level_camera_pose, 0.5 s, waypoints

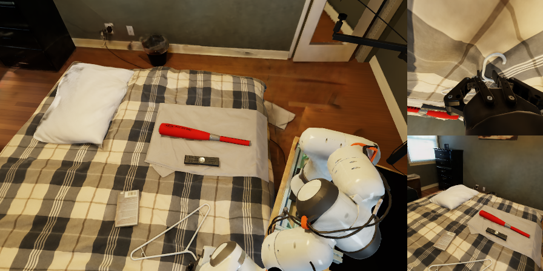R -33 1177 179, -26 90 36, -82 -1 -57, 37. Camera 1187, 0 81 58, 100 0 0
R492794295474590536418499443037

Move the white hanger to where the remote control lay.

R492798295475590536418500443037
